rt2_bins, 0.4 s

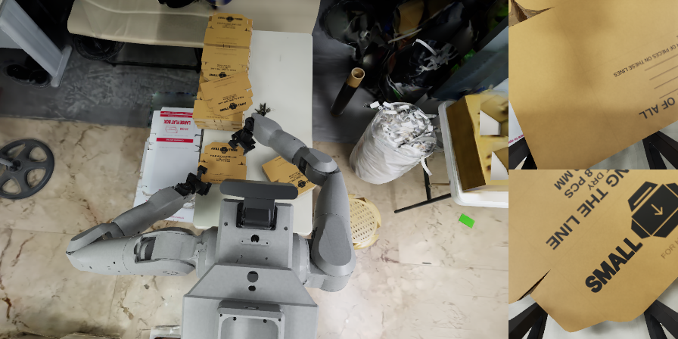R 560 109 29, -31 33 -89, 71 70 1, 79. L 364 282 22, 49 -22 -84, -42 -91 0, 81. Camera -5 6 1470, 30 1 -95, 8 -100 1

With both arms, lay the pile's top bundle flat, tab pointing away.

0 143 110 123 120 121 125 0 115 137 115 133 137 127 0
